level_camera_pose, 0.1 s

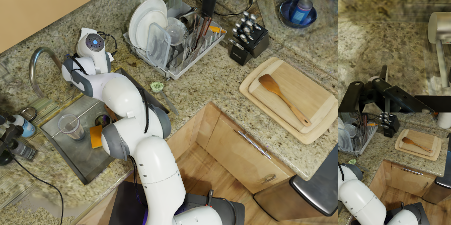R -437 953 791, -48 75 45, -70 -1 -71, 88. Camera 1081, 0 90 44, 100 0 0
R391738448452575545430499429088

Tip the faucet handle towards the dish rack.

R393739451453576545430500428088
